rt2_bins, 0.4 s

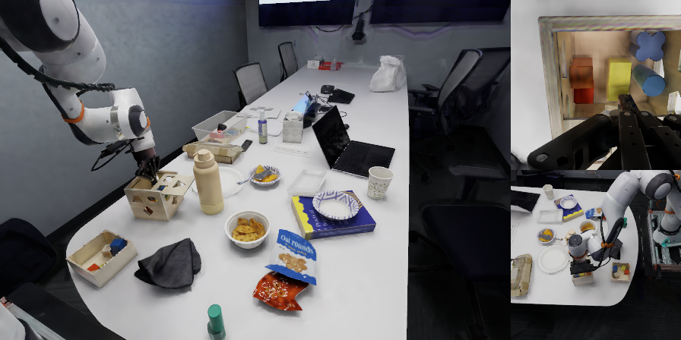R 560 267 132, 2 -1 -100, 98 21 1, 0. Camera 27 -412 649, 76 37 -53, 41 -91 -4

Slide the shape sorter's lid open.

0 128 128 128 128 128 127 255
